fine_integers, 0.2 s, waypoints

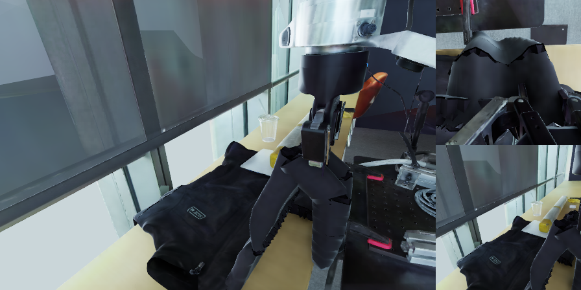R 385 265 265, -1 1 -100, 0 100 1, 34. Camera 341 578 444, 54 -73 -41, -82 -56 -9
38492,26481,26546,-23,-31314,-97,3390

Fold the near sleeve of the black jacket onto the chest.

38487,26662,26843,91,-31358,-70,0
